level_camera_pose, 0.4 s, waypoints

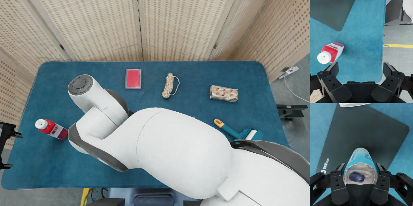R -203 720 218, -2 100 -1, -8 -1 -100, 53. L -454 562 73, 0 100 0, -2 0 -100, 85. Camera 860, 0 92 40, 100 0 0
R449680305498600499492499400053 L387640268500600500498500400085

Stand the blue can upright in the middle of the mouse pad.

R449684306500600501491501400013
